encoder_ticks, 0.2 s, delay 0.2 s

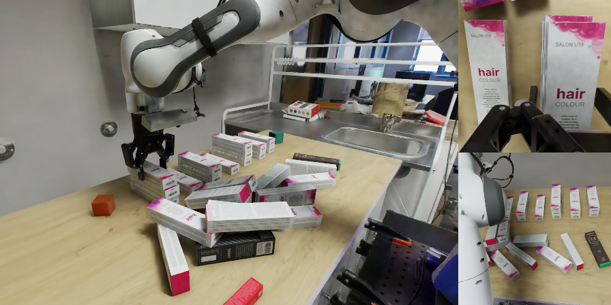R joints 7 43 18 -80 -14 120 25, 683 255 75, -1 1 -100, -3 100 1, 65. Camera 135 569 365, 62 -70 -35, -75 -66 2
2124,2537,2257,1143,1883,3409,2333,65

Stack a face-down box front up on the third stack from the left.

2099,2465,2264,1097,1907,3380,2337,66
